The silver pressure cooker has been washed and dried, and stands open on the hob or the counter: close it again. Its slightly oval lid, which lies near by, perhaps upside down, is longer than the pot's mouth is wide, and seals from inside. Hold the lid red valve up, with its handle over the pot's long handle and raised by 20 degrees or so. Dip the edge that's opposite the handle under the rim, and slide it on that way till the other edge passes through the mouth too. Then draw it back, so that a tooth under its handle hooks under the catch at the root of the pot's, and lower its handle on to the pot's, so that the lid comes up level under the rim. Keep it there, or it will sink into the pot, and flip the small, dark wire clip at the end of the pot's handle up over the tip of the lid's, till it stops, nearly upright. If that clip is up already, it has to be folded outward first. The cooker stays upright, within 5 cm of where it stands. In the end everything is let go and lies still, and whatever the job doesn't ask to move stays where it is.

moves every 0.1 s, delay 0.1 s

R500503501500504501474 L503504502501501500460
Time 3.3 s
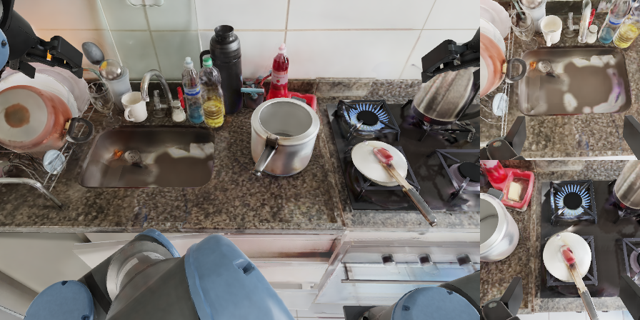C550 R597590367501588548600499498087 L414590372502587549600499497088

R501506502500508502474 L506508505501501500460
R502513504499517505475 L514519511503503500460
R502518506499524506489 L519526515505504500460
R503527509498536509500 L529539520507506500472
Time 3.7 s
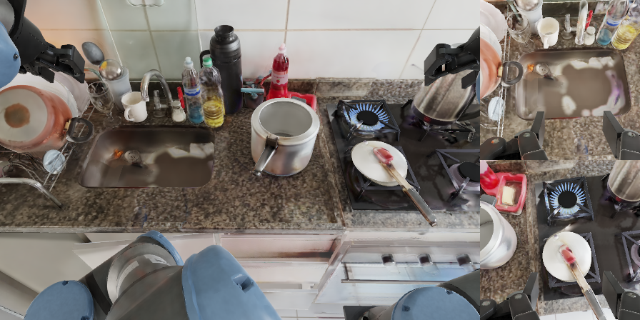C550 R598593367505588548599503484061 L417594374503586551600499495052

R503532510498542511500 L535543522508506501481
R504536511498548512500 L544549522509507500494
R504537511498548512500 L546550519509507500500
R504538511497549512500 L551550514509508499500
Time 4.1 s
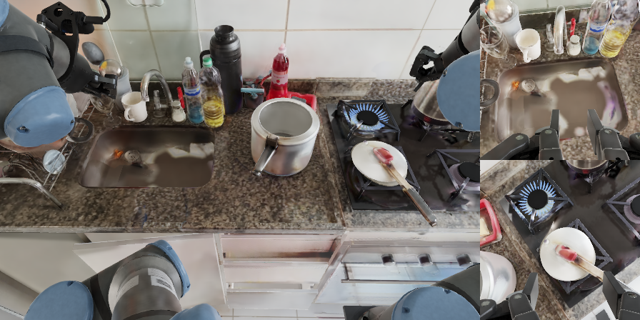C550 R599604371516590540575515436062 L430610382507580559599501487028

R504538511498549513500 L553548510509508499500
R504537511498550513500 L555546503509508498500
R503536511498550513500 L557545499509507498500
R503536511498549513500 L558542492509507498500
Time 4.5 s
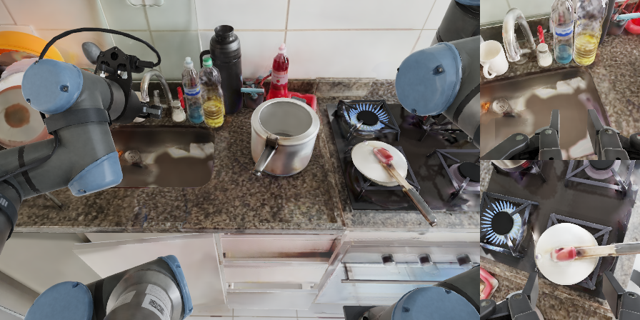C550 R601618375522594525520521404062 L449627385514573567597501477028

R503536511498549513500 L559541488509507498500
R503535512498549513500 L556537483509508497500
R503536512498550513500 L553534481508508496500
R503535512498548513500 L548529478508507496500
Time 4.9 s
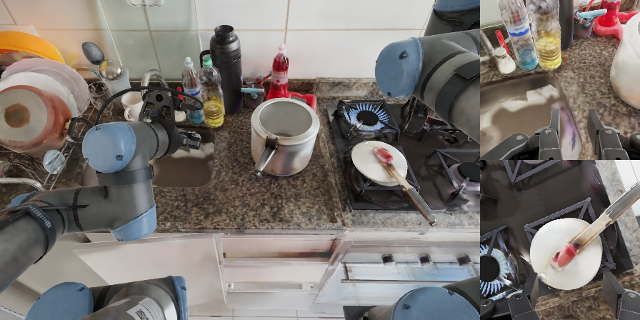C550 R602631379516598510457516411062 L470641380523564573595502469028

R503535512498547512500 L546527476507506497500
R502529510498540510500 L541523474507506497500
R501525509498535509500 L539520474506506497500
R501516506499523506500 L531516477505505497500
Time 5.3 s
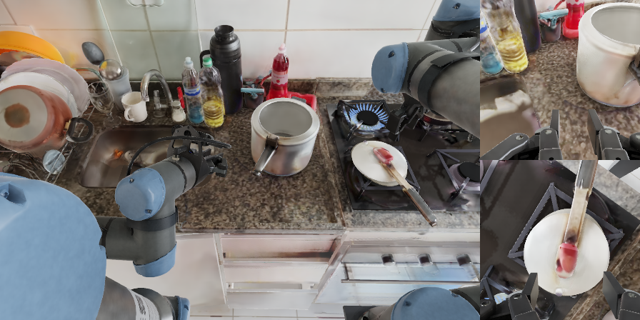C550 R602643383505600501415505448062 L486651372532555577592501461028

R501511505500516504500 L527514481504504497500
R501504502500506501500 L517510487503503498500
R500503500 L513507491502502499500
L505502496
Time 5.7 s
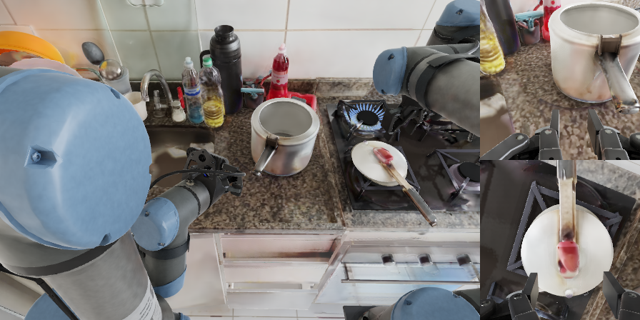C550 R603647384500600500406500465062 L495655366537550578590500457028

L503501498
hold
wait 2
R500505500 L503500497
R500510500 L506500494
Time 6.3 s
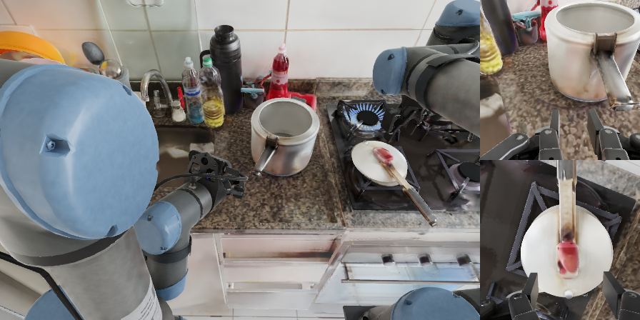C550 R603647384500600500406500465062 L496656365538550578590500456028

R500515499 L509499491
R500516499 L509499491
R500517499 L509499490
R500517500 L509500490
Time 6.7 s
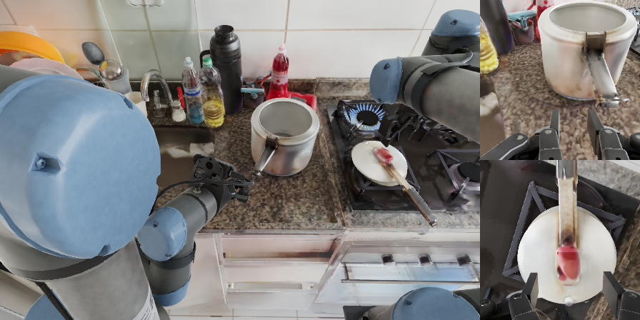C550 R603652384500600500406500465062 L499655362538550578590500456028

R500513499 L508500492
R499512499 L508500492
R499512499 L508499492
R499513500 L508500491
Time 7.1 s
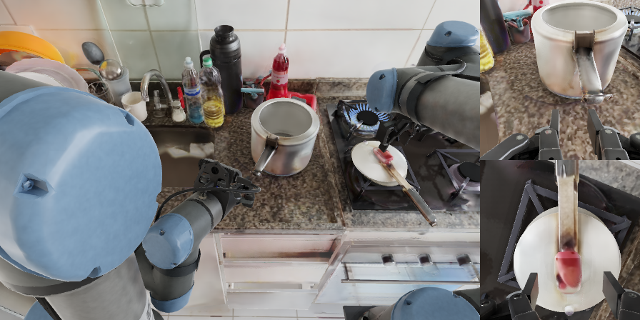C550 R602657384500600500407500465062 L502655358538550578590500456028

R500512500 L507500492
R500510500 L506500493
R500510499 L506500494
R500506500 L504500496
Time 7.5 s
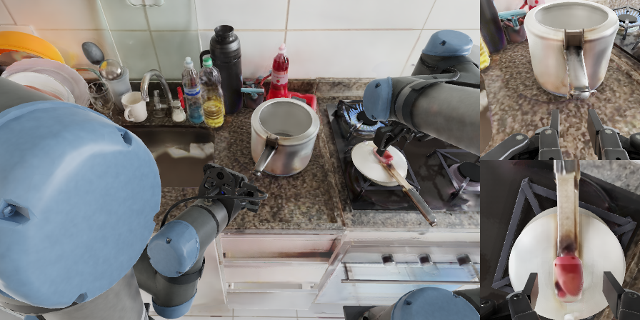C550 R602661383500600500407500465062 L504655356538550578590500456028

R500506500 L503500497
R500505500 L502500498
R500507500 L503499497
R500506500 L503500497
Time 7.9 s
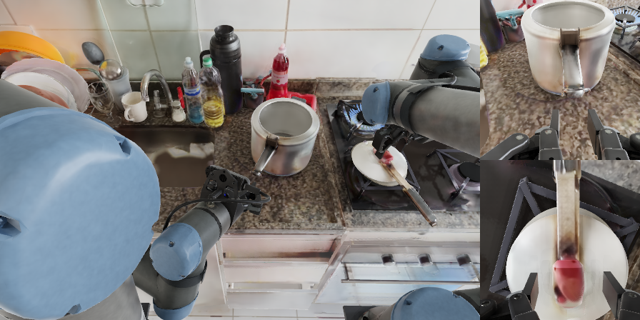C550 R602663383500600500407500465062 L505655354538550578590500456028

R500506500 L503500497
R500505500 L502500498
R500505500 L502499499
R500504500
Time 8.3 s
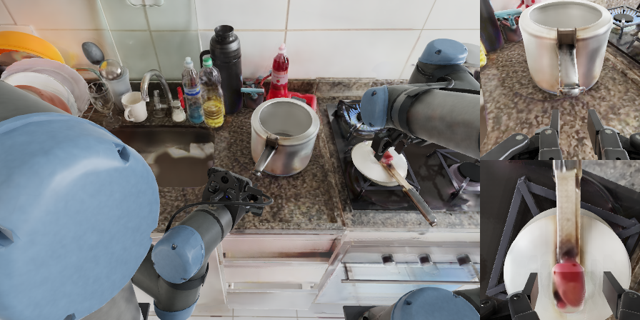C550 R602665383500600500407500465062 L506655353538550578590500456028

R500504500
R500503500
R500503500
R500503500
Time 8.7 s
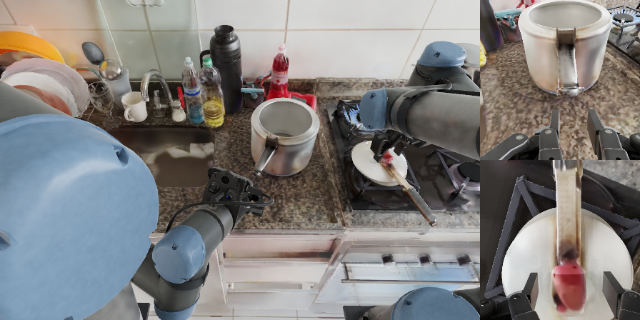C550 R602666383500600500407500465062 L506655353538550578590501456028

R500503500
R500503500
R500503500
R500503500
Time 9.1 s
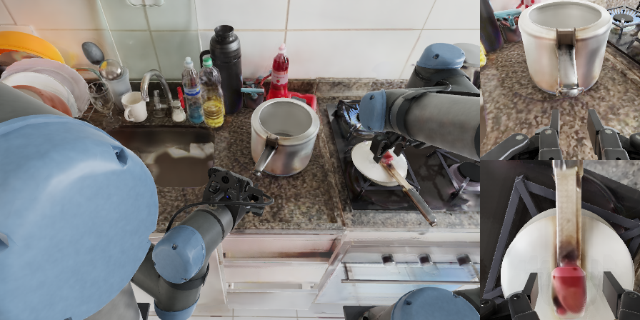C550 R602667383500600500407500465062 L506655353538550578590500456028

R500502500
R500502500
R500502500
R500503500
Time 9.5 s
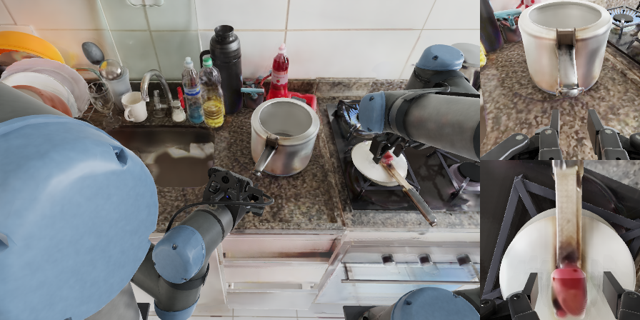C550 R602668383500600500407500465062 L506655353538550578590500456028

R500503500
hold
hold
R500500500500500500460
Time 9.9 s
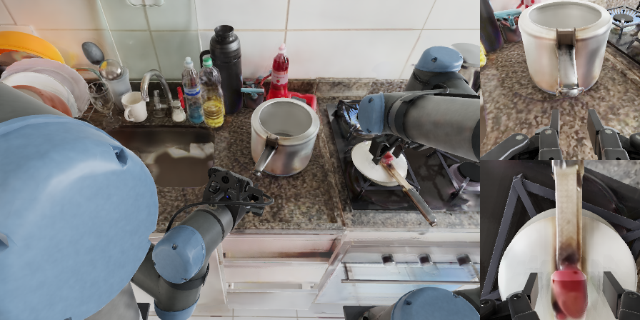C550 R602669383500600500407500465062 L506655353538550578590500456028

R500500500500500500460
R500500500500500500460
R500500500500500500460
R500500500500500500466
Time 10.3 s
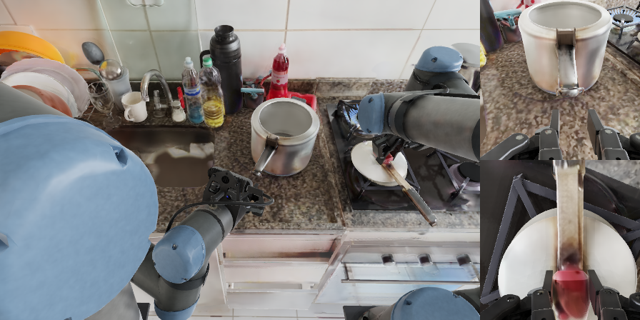C550 R602669383500600500407500465033 L506655353538550578590500456028

R500500500500500500466
R500500500500500500466
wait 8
R500498500 L500497503498500501500
R500496500 L501494506496500501500
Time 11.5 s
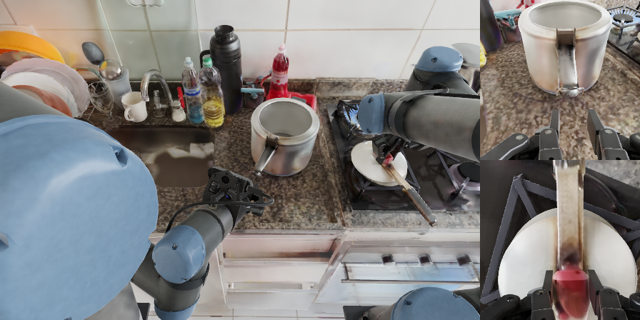C550 R602669383500600500407500465033 L506655353537550578590501456028

R500491501 L503490510494500503500
R499487502 L504490511493500503500
R498486503 L505489511492500504500
R496485502500502500490 L504491509493500503500
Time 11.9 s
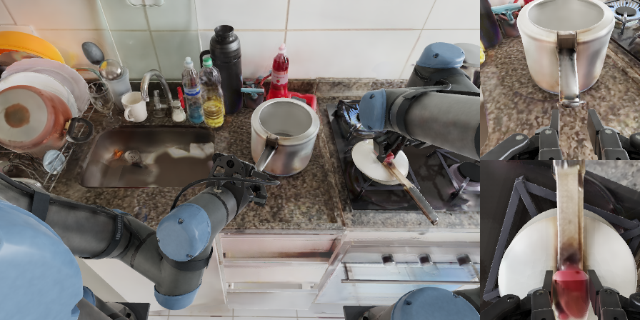C550 R602667383500600499407500465033 L507652357536558574590500456028

R494484503499503501490 L504493509493500503500
R493483504499503501490 L504495509494500503500
R493483504499503501490 L504494509494500503500
R493483504500503500490 L503496507495500502500
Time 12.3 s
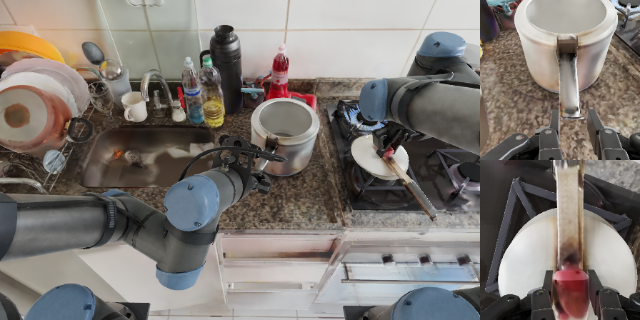C550 R600662384500600498405499467033 L509650360533565568590500456028

R492483504499504500490 L502498506496500502500
R491484504499504500490 L502500506497500501500
R491484504499504500490 L502499506498500501500
R491485504499503500490 L502500505498500501500
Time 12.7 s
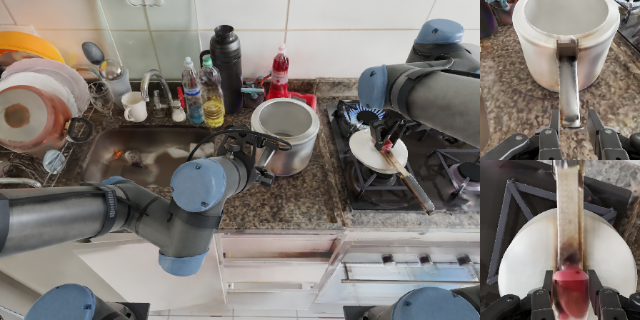C550 R597656385500600496404499472033 L510649362532569565590500456028

R493487503499503500490 L502500504
R493487504499503500490 L501502503
R492487503499504501490 L501503502
R490485505499504501490 L501504502
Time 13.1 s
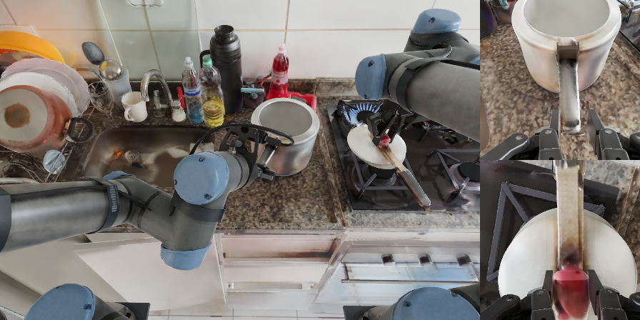C550 R595652386500600494403498476033 L511649363531570564590500456028

R489486504498505501490 L501504501
R489485505498504500490 L500504501
R489486504498504500490 L500504501
R493490503 L500504501
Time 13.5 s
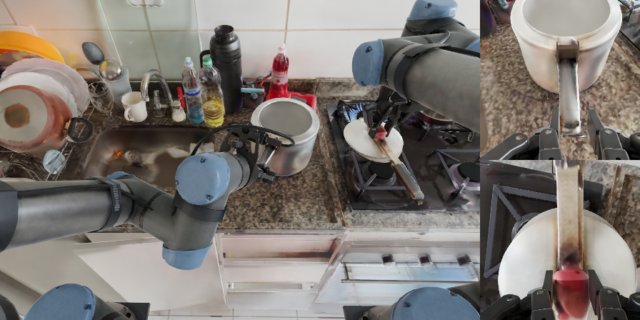C550 R591647387499600492402497481033 L511650364531570564590500456028

R493491503499503500490 L500503500
R492489504499504500490 L499502500
R489486505498505501490 L499503499
R489486504498505501490 L499503499
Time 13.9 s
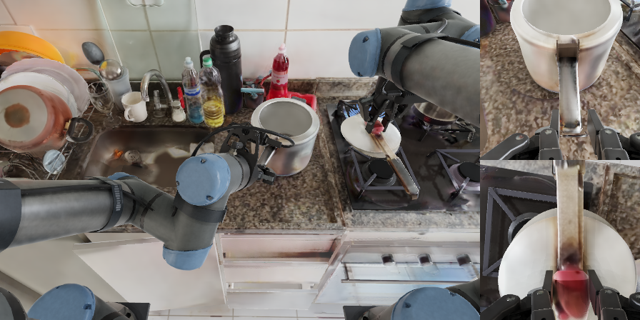C550 R588644388498600490401497486033 L511650364531570564590500456028

R490487504498504501490 L500503499
R490487504498505500490 L500503499
R493491503499503500490 L500502499
R492491504499503500490 L499502498
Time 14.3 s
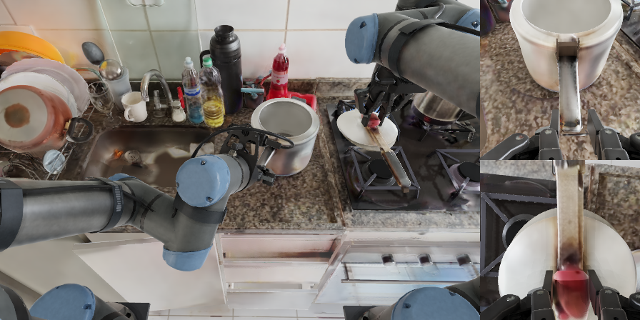C550 R585639389497599488400496492033 L511651364531570564590500456028

R491491504499504500490 L498502498
R488488505498505500490 L498503497
R487489504498506500490 L498502497
R487488505498505501490 L498502497
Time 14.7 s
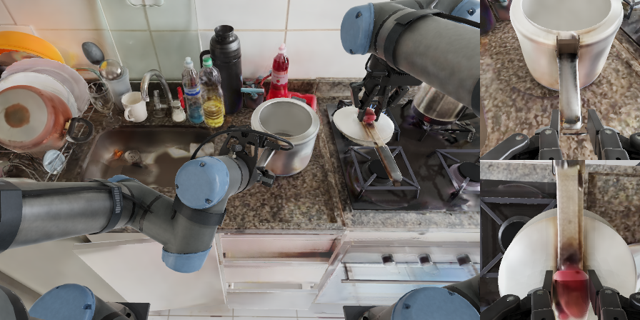C550 R581636391497599486400496497033 L510651363531570564590500456028

R490491504498504501490 L499502498
R490492505498504501490 L499503498
R488494505498505500490 L499503498
R485492506498506500490 L498504497501500499500
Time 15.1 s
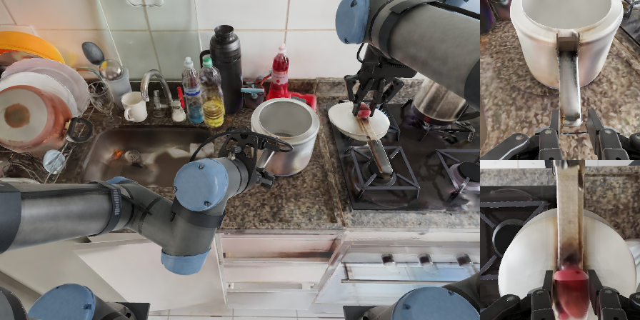C550 R577633392495598483400496503033 L510652362531570564590500456028

R485492505497506500490 L498504497502500499500
R487492505498506501490 L498504497
R487494505498506501490 L499504498502500499500
R486496505498506500490 L499505497503500499500
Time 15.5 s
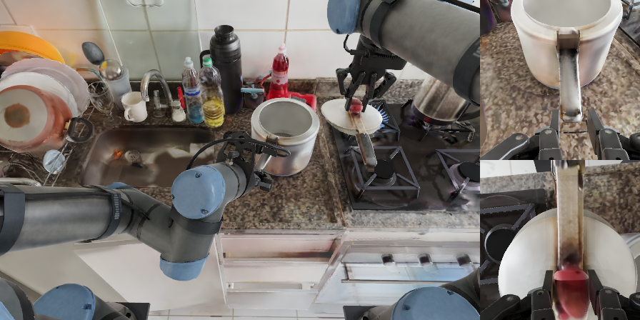C550 R572631394494598481401496511033 L510653361532568566590500456028

R484496506497507500490 L499506497503500499500
R484496506497507500490 L499506497503500499500
R487496505497506501490 L499505498
R487497505497505501490 L499504498502500499500
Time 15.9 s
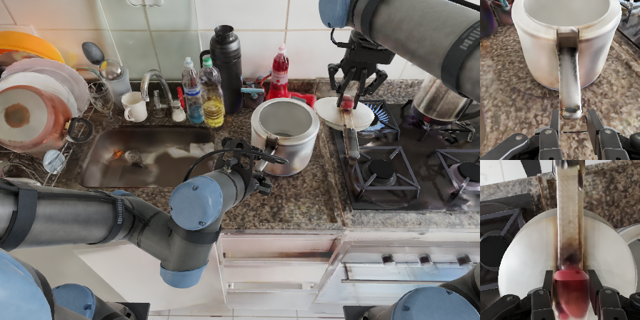C550 R567630396492597478402496519033 L509654361533565568590500456028

R486497505497506501490 L499503499
R484497506498507500490 L499504498502500499500
R484497506498507500490 L499504498502500499500
R487497505498506500490 L499504498
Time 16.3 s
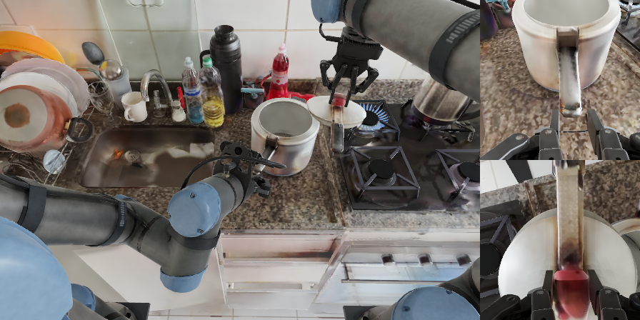C550 R562629397490596475404496527033 L509655360534563570590500456028

R487497505497506501490 L498502496503500499500
R486497505497506501490 L497502494504500498500
R485497506497506501490 L496502492505500497500
R486497505498505500490 L496502493504500498500
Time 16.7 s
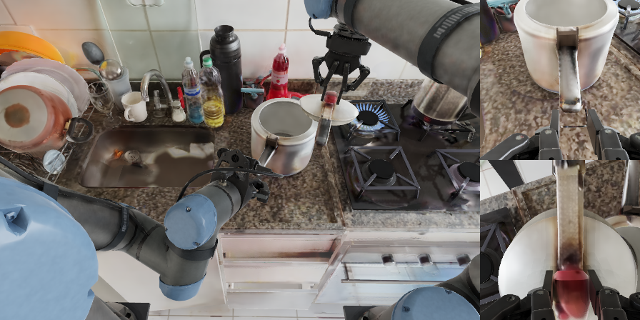C550 R557629399487595473406497534033 L508655359535559573590500456028

R491497504499504500490 L497502495
R493498503499503500490 L497505496502500499493
R494498503499503500490 L498508496503500498493
R493498503499503500490 L498510495504500498493
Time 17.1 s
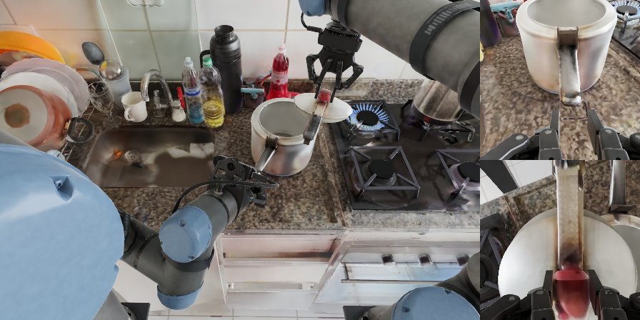C550 R554628400486595472408498539033 L507656357536555575590500456025

R493498502499503500490 L498509496503500499500
R494498502 L498508496503500499500
R495498502499502501490 L498507497
R496498502 L498507497502500499500
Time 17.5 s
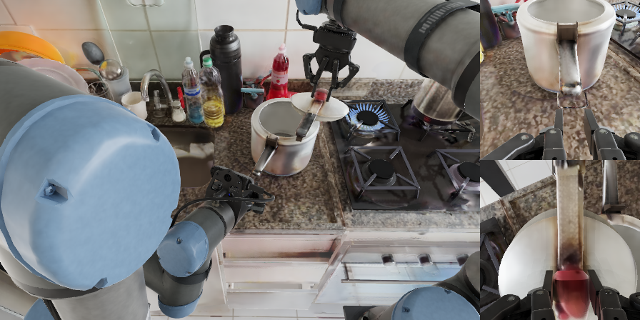C550 R552628401485594471409499542033 L507659356538551578590500456022

R497498501 L499506498
R498498501500501500490 L499506498
R498499501 L499505499501500500500
R498499501 L499505498
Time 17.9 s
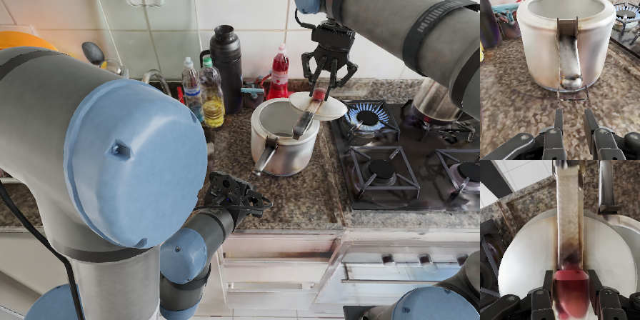C550 R551628401484594470410498543033 L507660355538549578590500456022

R499499501 L499505498
R499499501499501500490 L499504498500500499500
R498498501 L499504499
R498498501 L500504499
